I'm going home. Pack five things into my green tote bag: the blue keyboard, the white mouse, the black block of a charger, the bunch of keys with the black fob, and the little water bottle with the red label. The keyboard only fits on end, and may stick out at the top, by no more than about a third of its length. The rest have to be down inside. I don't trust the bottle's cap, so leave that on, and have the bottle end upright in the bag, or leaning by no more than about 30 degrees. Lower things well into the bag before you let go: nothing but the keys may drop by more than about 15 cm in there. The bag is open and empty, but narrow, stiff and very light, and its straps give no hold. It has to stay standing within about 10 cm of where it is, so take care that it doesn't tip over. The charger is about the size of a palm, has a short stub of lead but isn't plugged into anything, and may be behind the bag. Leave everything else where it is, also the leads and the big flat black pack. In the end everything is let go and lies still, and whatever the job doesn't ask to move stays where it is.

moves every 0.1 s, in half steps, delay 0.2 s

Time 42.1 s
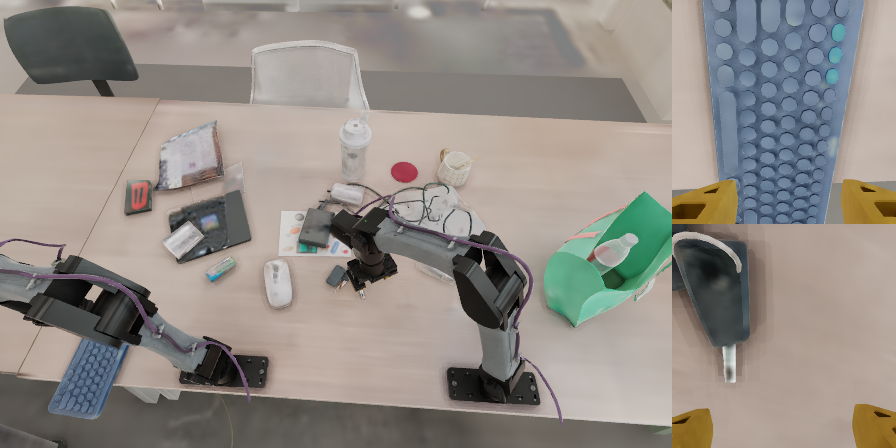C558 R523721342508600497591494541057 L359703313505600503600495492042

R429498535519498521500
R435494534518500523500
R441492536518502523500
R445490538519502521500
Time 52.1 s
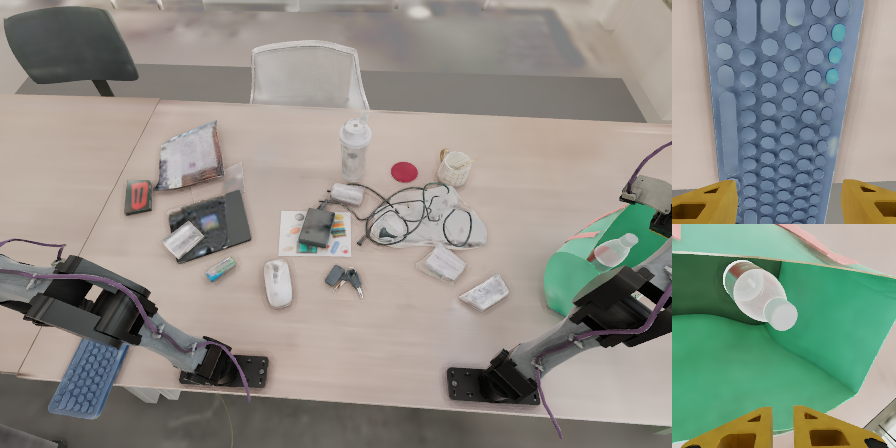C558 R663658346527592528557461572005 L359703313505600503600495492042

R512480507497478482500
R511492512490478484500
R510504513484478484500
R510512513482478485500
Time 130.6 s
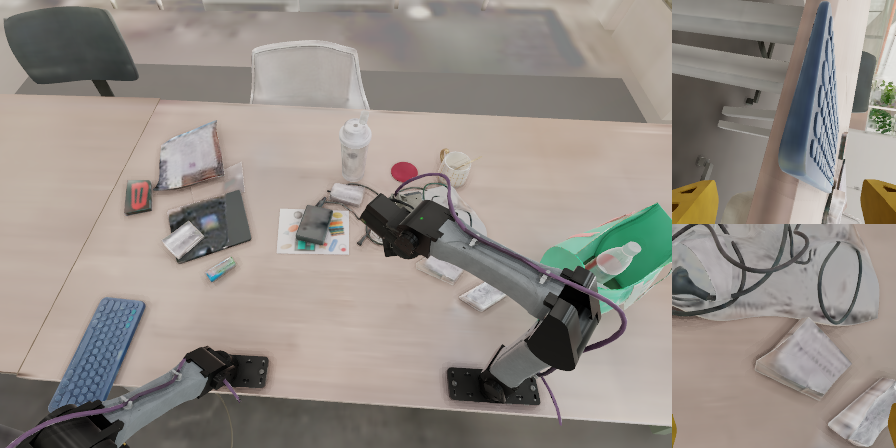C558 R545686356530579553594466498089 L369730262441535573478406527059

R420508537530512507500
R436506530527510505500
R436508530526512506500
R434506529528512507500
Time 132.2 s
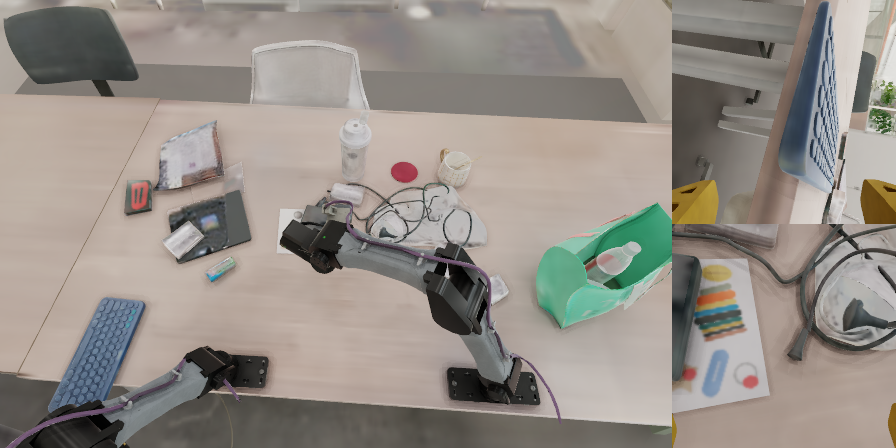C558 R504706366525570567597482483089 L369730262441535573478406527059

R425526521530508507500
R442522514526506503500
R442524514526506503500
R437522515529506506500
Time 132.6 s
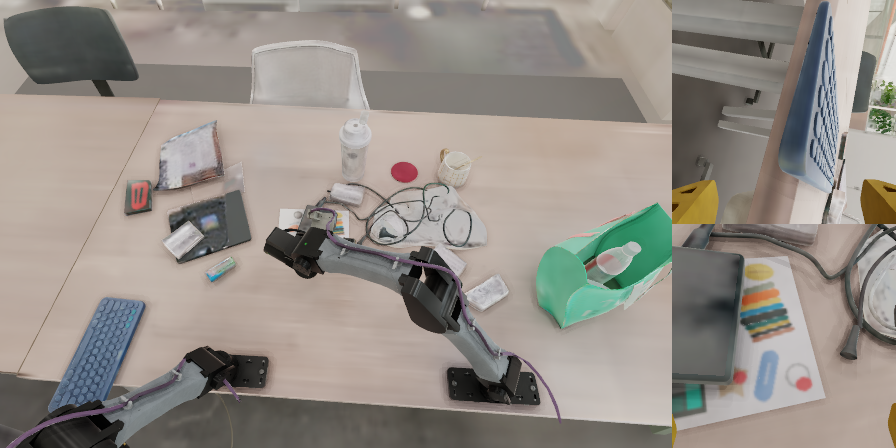C558 R495712368523568570597487480089 L369730262441535573478406527059

R431524520530508507500
R439536514529506506500
R451540511526506503500
R465532507524506502500
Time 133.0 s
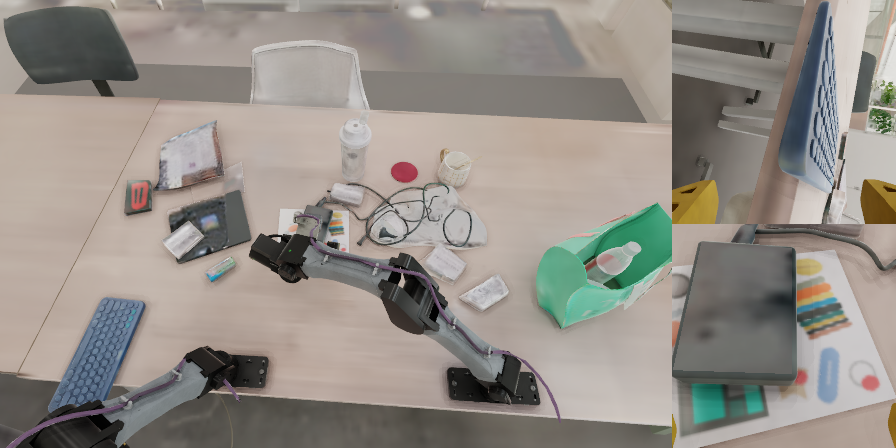C558 R484717370520564574597494478089 L369730262441535573478406527059

R474524512523506501500
R485518511520506501500
R491516511518504500500
R492510509517504499500
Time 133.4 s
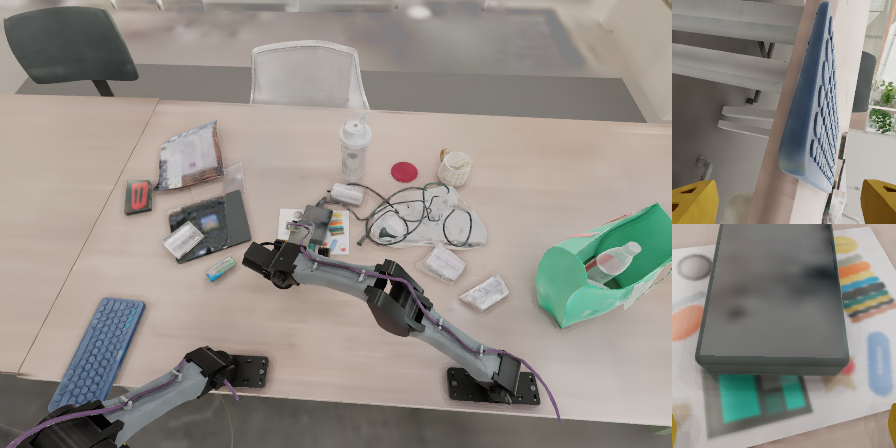C558 R481724371520562576597496477089 L369730262441535573478406527059

R498514509517504499500
R501520508515504494500
R504522511515504494500
R508528509515504492500
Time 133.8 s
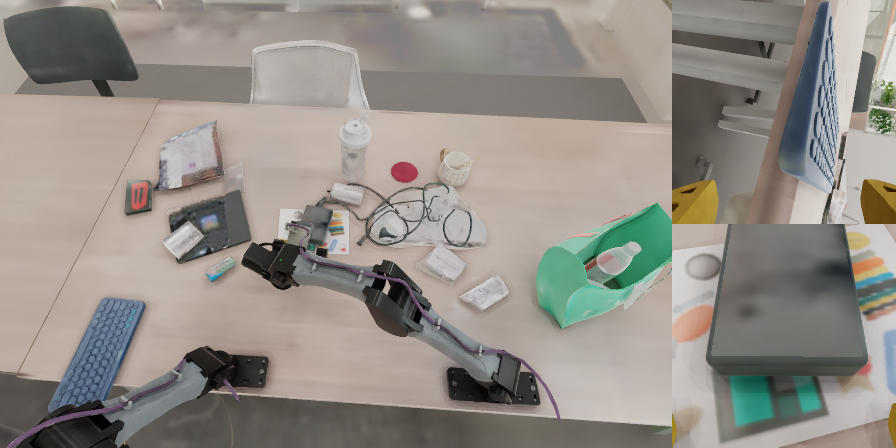C558 R479725372518561577597499477089 L369730262441535573478406527059

R509532511513504490500
R510530506512504489500
R510524506512504489500
R512518505512504489500
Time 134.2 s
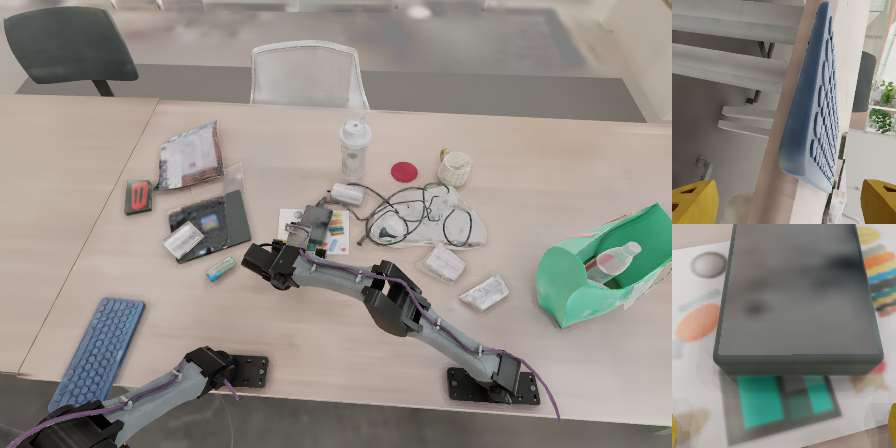C558 R478727372518561577597501477089 L369730262441535573478406527059

R510514503512504489500
R510512503512504489500
R510514503512504489500
R509510505511502491500
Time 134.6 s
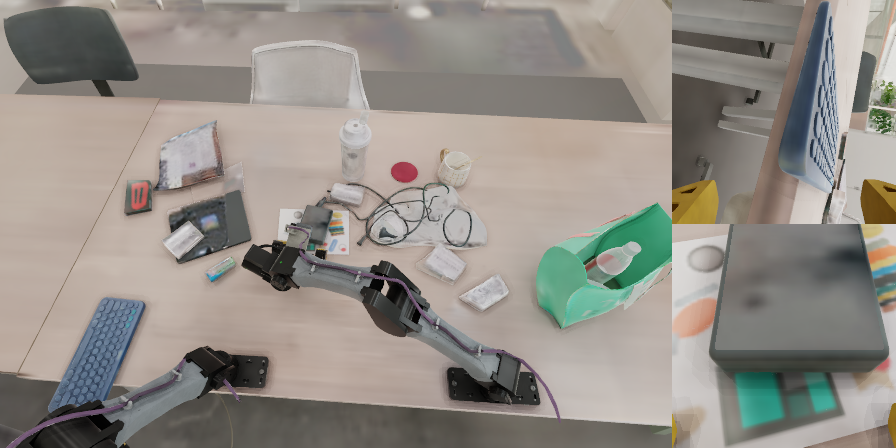C558 R479728372519560578597499477089 L369730262441535573478406527059

R506500505509502495500
R505496504507502498500
hold
hold
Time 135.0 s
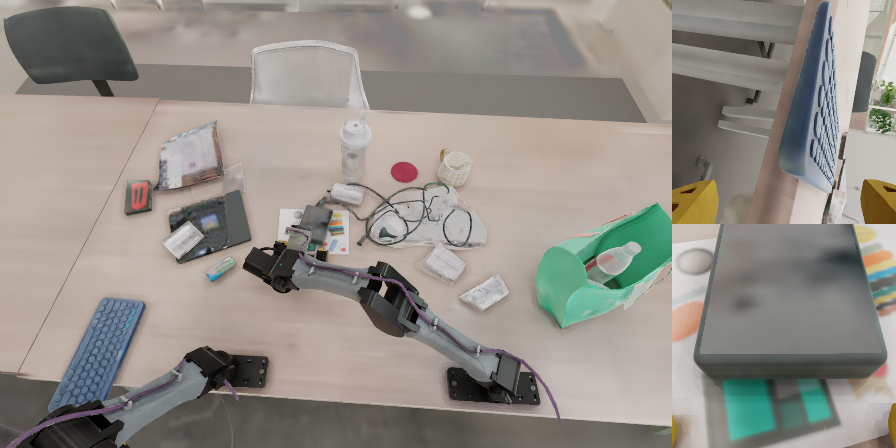C558 R480729373521556580597498476089 L369730262441535573478406527059

hold
hold
hold
hold
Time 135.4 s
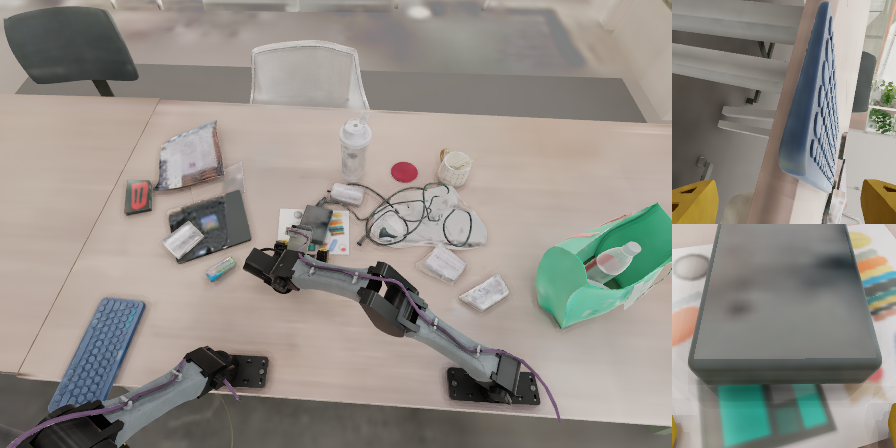C558 R480729373522555580597497475089 L369730262441535573478406527059

hold
hold
hold
hold
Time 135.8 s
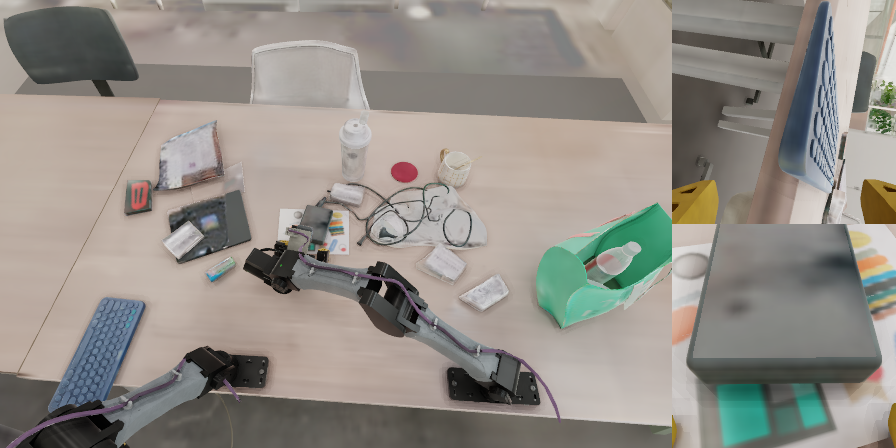C558 R480729373522556580597497475089 L369730262441535573477406527059

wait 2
R500498503
R502500507
R502500510
R501498511
R501496514
R503496518
R505498519
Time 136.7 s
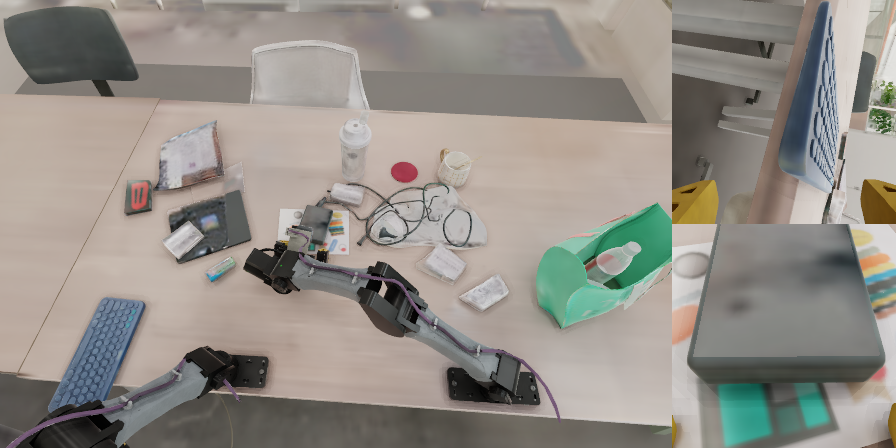C558 R480729374522555580597498475089 L369730262441535573477406527059

R506498521
R506498521
R506500521
R504500517
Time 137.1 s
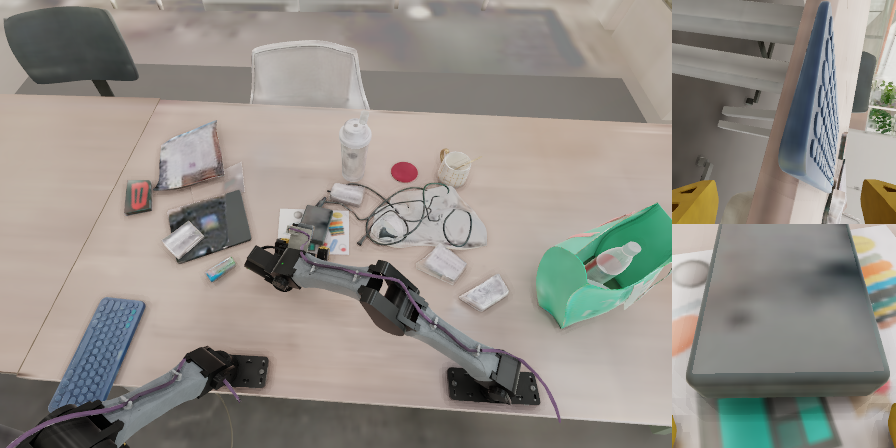C558 R481729376522555581597498475089 L369730262441535573477406527059

R503500513
R504502508
R502502507
R502502507
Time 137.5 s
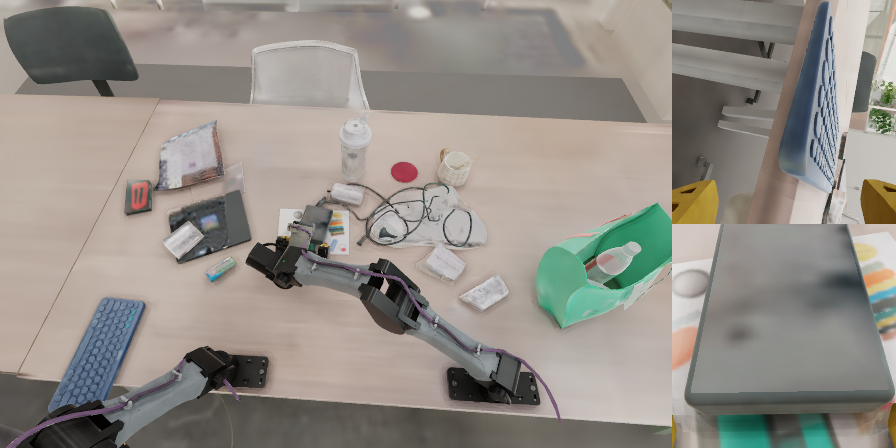C558 R481729377522555581597499475089 L369730262441535573477406527059

R502502507
R502502507
R502502504
hold
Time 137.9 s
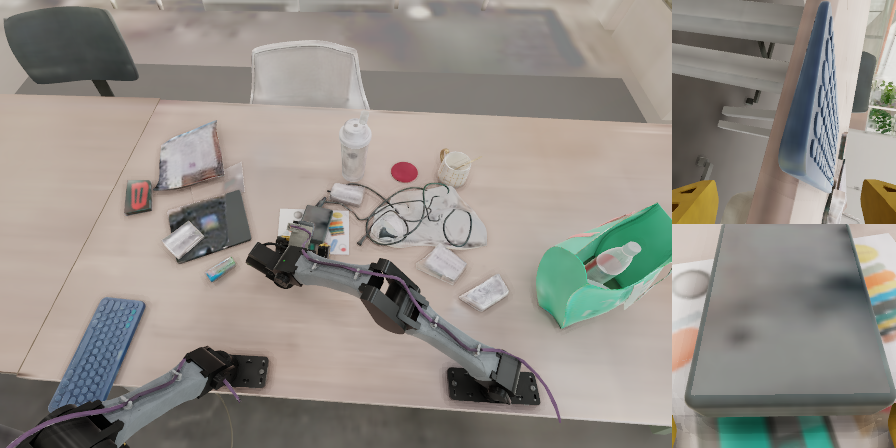C558 R481729377521555581597498475089 L369730262441535573477406527059

hold
hold
hold
hold
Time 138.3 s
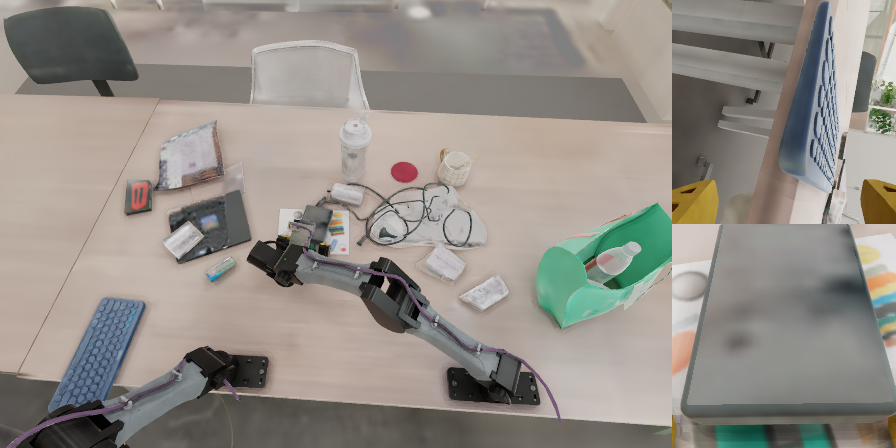C558 R481729378521556580597498476089 L369730262441535573477406527059

hold
R500498500
R503498503
R505498504
R508498506
R509498511
R511498515
R511496517
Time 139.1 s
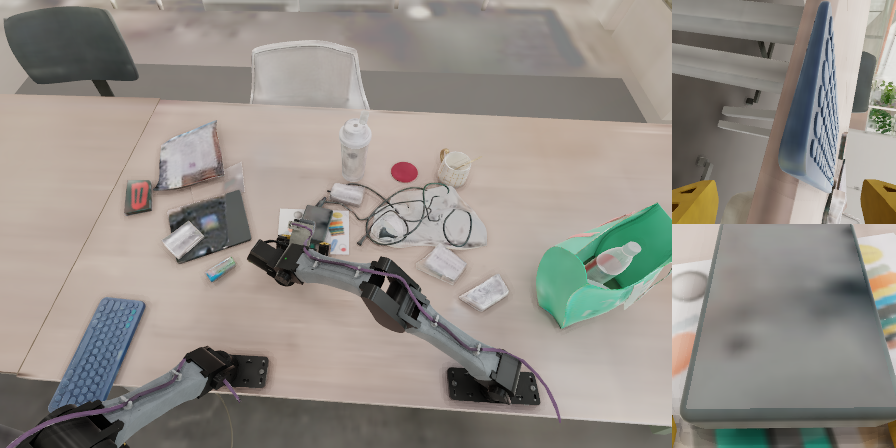C558 R481729379521556580597498476089 L369730262441535573477406527059

R513496519
R513496522
R512498520
R510498519
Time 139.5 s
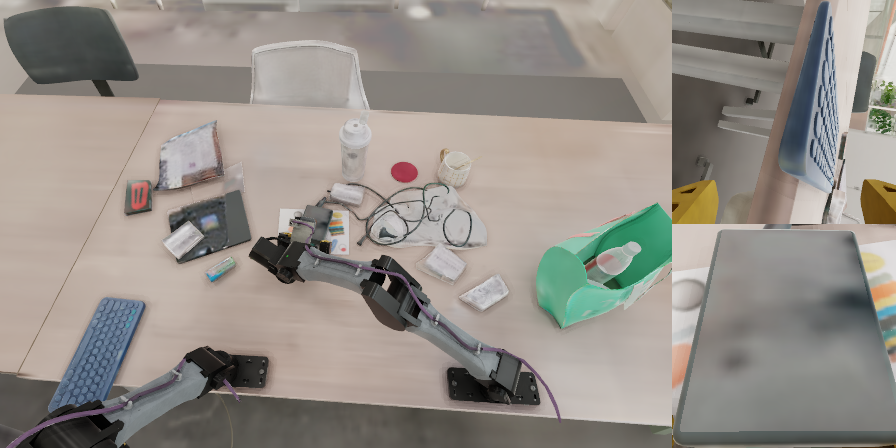C558 R482729381521556580597498476089 L369730262441535573477406527059

R509498518
R505498512
R504498508
R502498504
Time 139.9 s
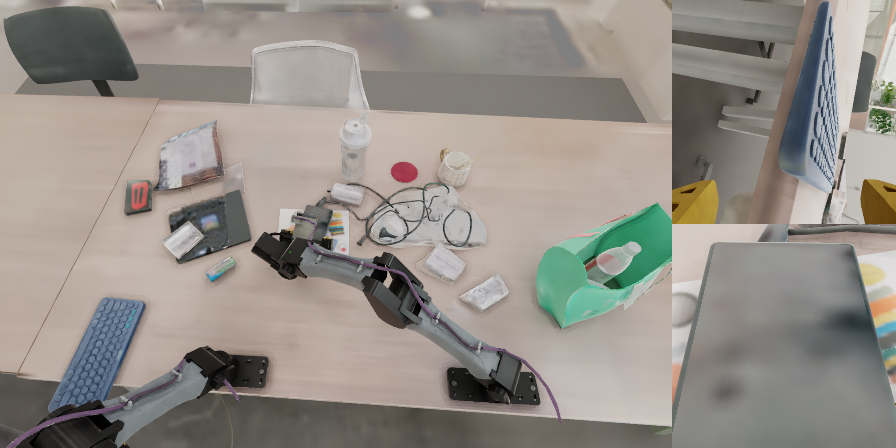C558 R483729383522556580597497476089 L369730262441535573477406527059

R502498504
R502496504500500500469
R502496504500500500469
R503496503500500500477
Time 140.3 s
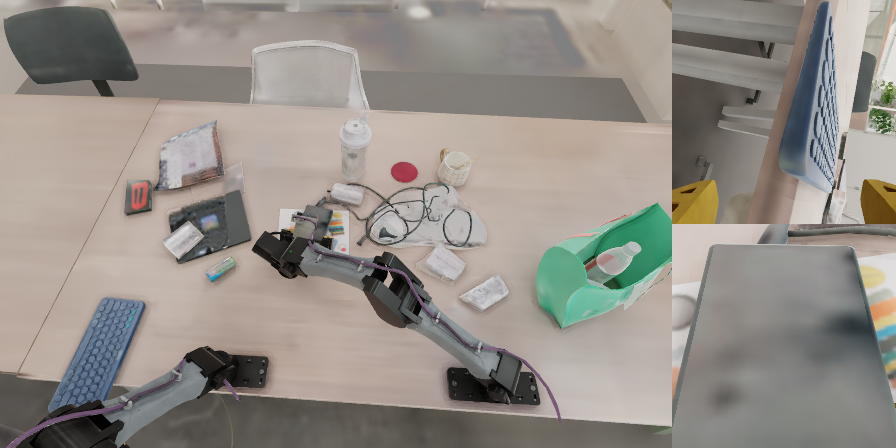C558 R483729383521556580597497476082 L369730262441535573477406527059

R503496503502500501477
R503496503502500501477
R502496501
R503496503
R502496501
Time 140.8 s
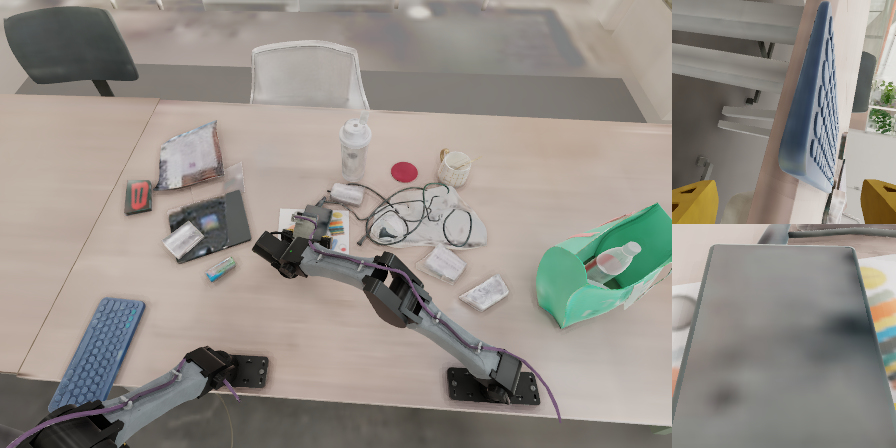C558 R483729383521556580597497476082 L369730262441535573477406527059

R502496501
R502496501
R502496501
R502496501
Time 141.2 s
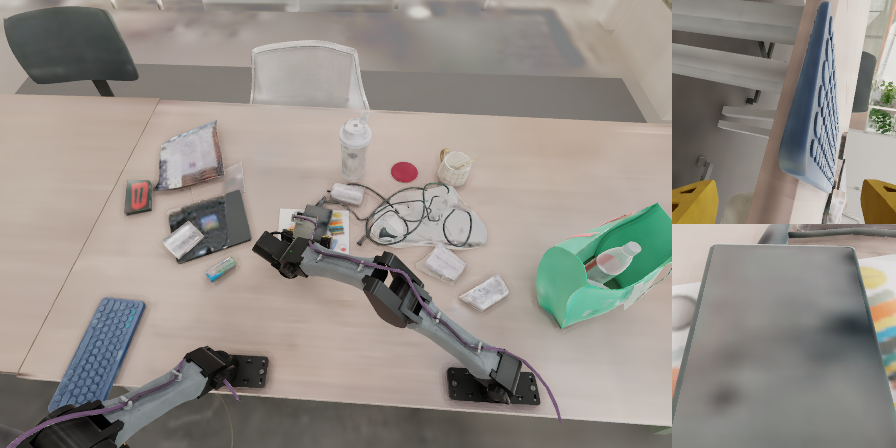C558 R483729383521556580597497477082 L369730262441535573477406527059

R502496501
R502496501
R502496501
R502496501
R502496501
R502496501
R502496501
R502496501
R502496501
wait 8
R498482496
R498466493
R498436490
R499406486
R526376485496500499490
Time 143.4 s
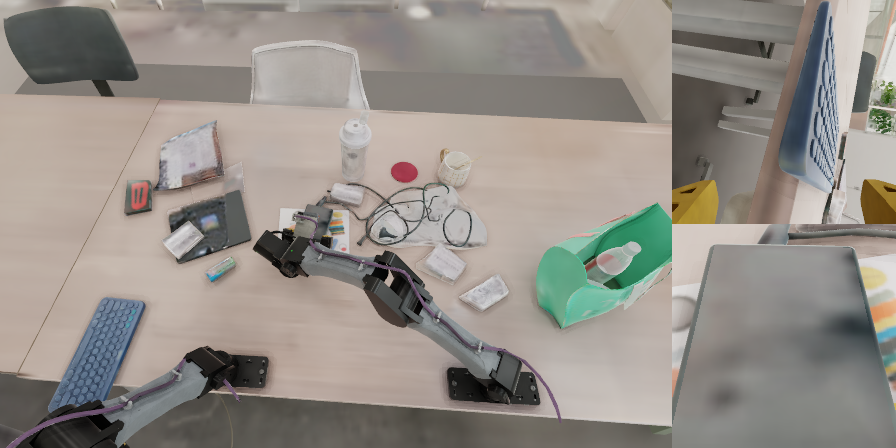C558 R484729383521557580597496476082 L369730262441535573477406527059

R547350487494500498490
R539364494
R560372493497500497490
R578396485491498489490
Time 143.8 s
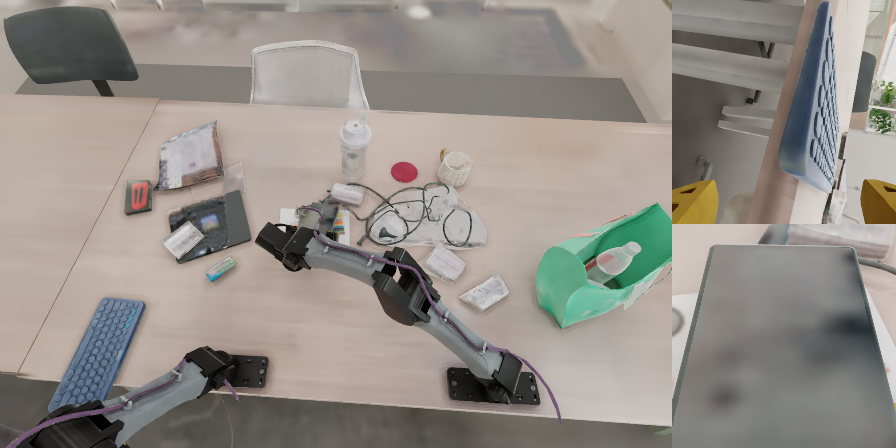C558 R490715382523562575597493476082 L369730262441535573477406527059

R597410474483494483490
R603398480482494485490
R605388481485492487490
R605384481486490488490
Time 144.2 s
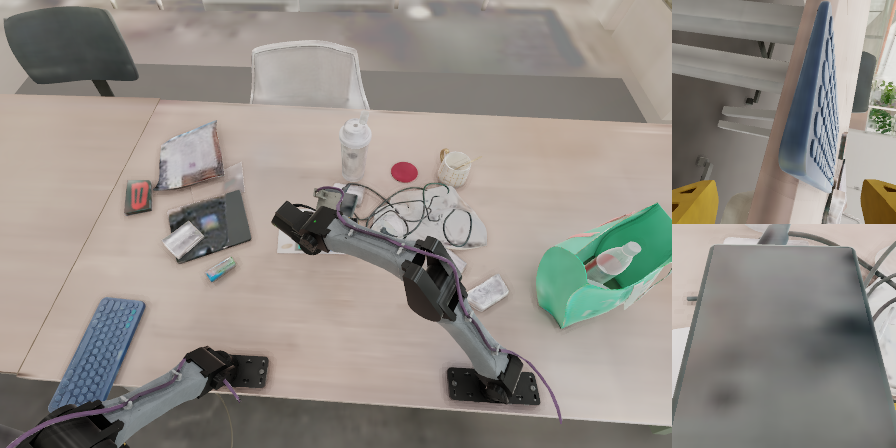C558 R505703381527567569596485477082 L369730262441535573477406527059

R607394475485488487490
R607402475483486486490
R593420476484486484490
R580432479486486486490
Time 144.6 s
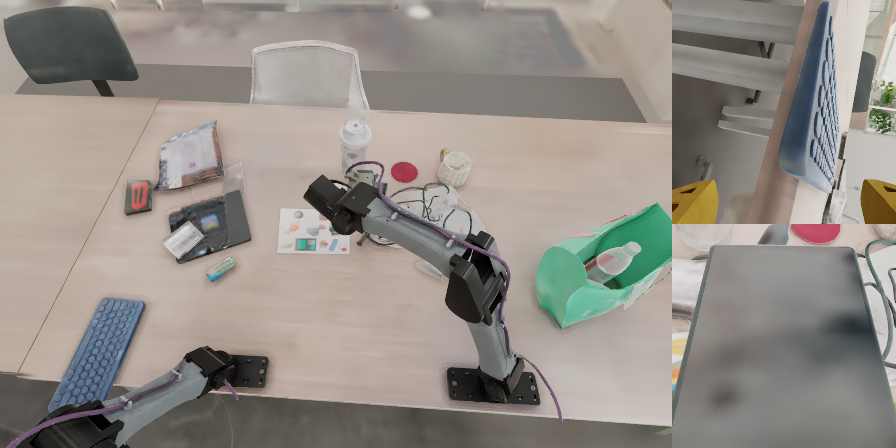C558 R524687379528572563596480480082 L369730262441535573477406527059

R569442480487484487490
R543460483492486491490
R545456483494488492490
R550452484494488492490
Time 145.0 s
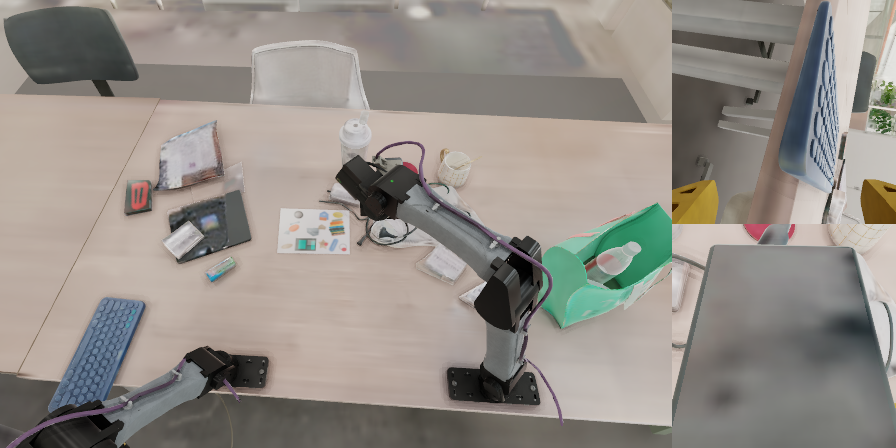C558 R538679377530576557595474485082 L369730262441535573477406527059

R562444482494488492490
R548450486497490495490
R550450484497488495490
R551452483495486493490
